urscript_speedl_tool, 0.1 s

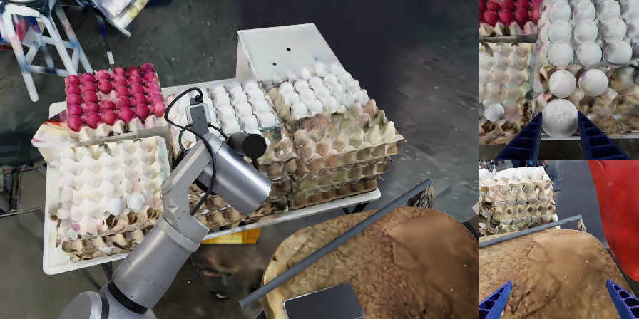R 564 681 141, -14 29 95, 99 3 14, 103. L -47 634 474, -20 70 68, 96 0 28, 40. Camera 953, 5 80 59, 100 -6 0

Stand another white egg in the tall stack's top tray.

speedl(in_tool([0.000, 0.000, 0.000, 0.00, 0.00, 0.00]), a=5) # right
rq_move(0) # right
speedl(in_tool([-0.018, 0.015, 0.025, 0.00, 0.00, 0.00]), a=5) # left
rq_move(175) # left
